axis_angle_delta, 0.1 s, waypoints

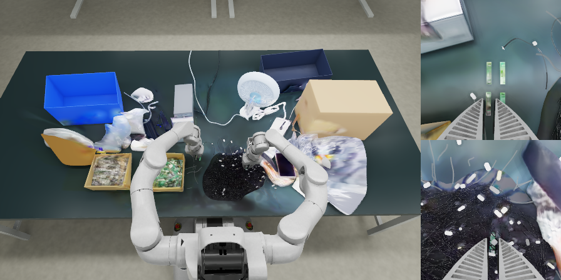R 536 -194 27, 9 6 -99, 8 -100 -6, 15. L 613 106 19, 16 -3 -99, -16 -99 0, 16. Camera -126 37 1401, 52 -1 -85, -1 -100 1

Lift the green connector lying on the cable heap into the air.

right position: 0.0 0.1 0.0; rotation: 0.79 -0.22 0.57 0.1; gripper: 1.5
left position: 0.0 -0.1 0.0; rotation: -0.85 -0.52 0.08 0.2; gripper: 1.8
